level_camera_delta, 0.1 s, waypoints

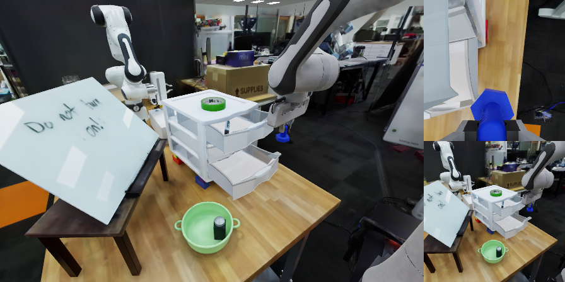R 264 302 613, 0 100 1, 78 0 63, 21. Camera 536, -2 50 87, 100 3 0

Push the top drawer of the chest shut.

R487501517499500500479
